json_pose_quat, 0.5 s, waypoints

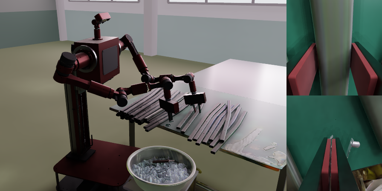R 524 48 49, 13 11 -99, 82 -57 5, 1. L 673 316 18, 26 -3 -96, 96 -10 26, 30. Camera 944 -1676 868, -32 88 -34, 94 34 0
{"right": {"position": [0.524, 0.048, 0.049], "rotation": [0.017, -0.883, -0.463, -0.082], "gripper": 0.001}, "left": {"position": [0.673, 0.316, 0.018], "rotation": [0.098, 0.737, 0.663, 0.090], "gripper": 0.030}}

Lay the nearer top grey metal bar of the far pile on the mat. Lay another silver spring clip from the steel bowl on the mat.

{"right": {"position": [0.526, 0.087, 0.026], "rotation": [0.017, -0.883, -0.461, -0.086], "gripper": 0.000}, "left": {"position": [0.673, 0.316, 0.017], "gripper": 0.045}}
